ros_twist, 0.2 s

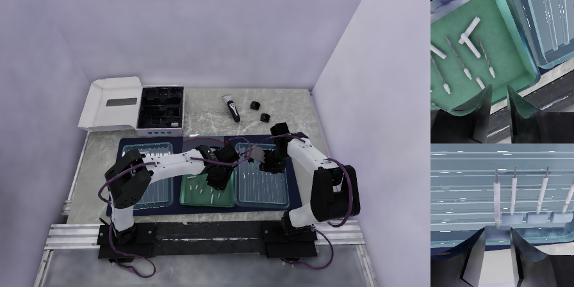R 245 -270 62, 8 20 -98, 100 -6 7, 31. L 162 -48 67, 12 -29 -95, -48 -85 20, 19. Camera -177 2 965, 52 -3 -86, -2 -100 3

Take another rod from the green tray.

right_twist: {linear: {x: 0.006, y: 0.000, z: 0.001}, angular: {x: 0.00, y: -0.02, z: -0.02}}
right_gripper: {position: 0.000}
left_twist: {linear: {x: -0.016, y: 0.000, z: -0.006}, angular: {x: 0.44, y: -0.02, z: 0.65}}
left_gripper: {position: 0.020}
